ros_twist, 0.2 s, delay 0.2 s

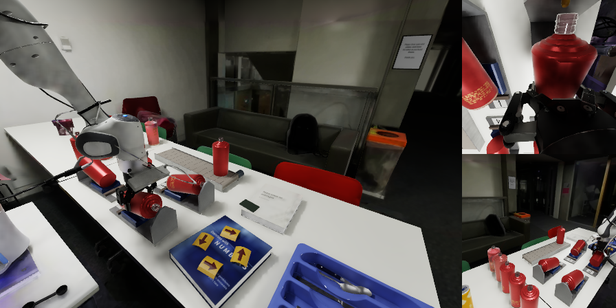R 366 -152 82, -1 7 -100, -100 -6 0, 83. Camera 107 -782 570, 72 56 -41, 62 -79 2

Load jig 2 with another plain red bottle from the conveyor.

twist: {linear: {x: 0.000, y: 0.000, z: 0.000}, angular: {x: 0.00, y: 0.00, z: 0.00}}
gripper: {position: 0.043}
